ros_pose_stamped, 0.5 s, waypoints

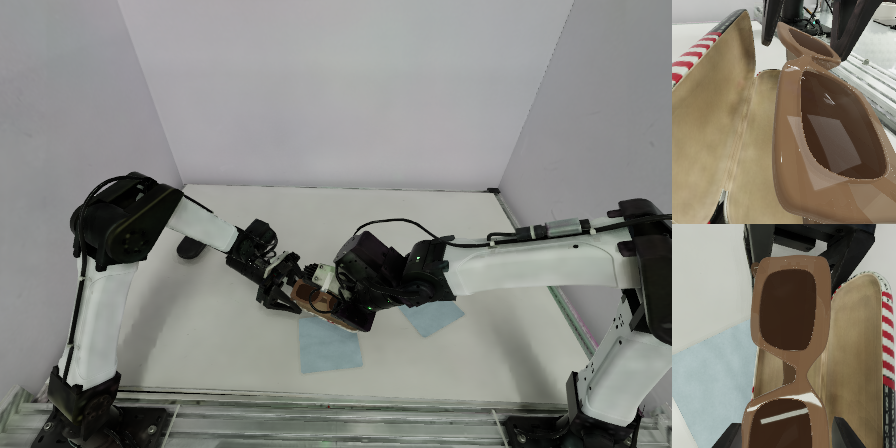R 198 -4 121, 38 45 -81, 91 -34 24, 46. L 254 79 60, -42 -86 -28, -91 42 6, 55. Camera -182 4 656, 76 1 -65, 2 -100 1
right_pose: {position: {x: 0.1982, y: -0.0036, z: 0.1205}, orientation: {x: -0.760, y: -0.569, z: -0.304, w: 0.069}}
right_gripper: {position: 0.0459}
left_pose: {position: {x: 0.2542, y: 0.0789, z: 0.0598}, orientation: {x: 0.445, y: -0.665, z: 0.302, w: 0.518}}
left_gripper: {position: 0.0545}

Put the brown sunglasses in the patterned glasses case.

right_pose: {position: {x: 0.2063, y: -0.0094, z: 0.0965}, orientation: {x: -0.762, y: -0.563, z: -0.312, w: 0.068}}
right_gripper: {position: 0.0413}
left_pose: {position: {x: 0.2543, y: 0.0780, z: 0.0592}, orientation: {x: 0.449, y: -0.661, z: 0.303, w: 0.519}}
left_gripper: {position: 0.0441}
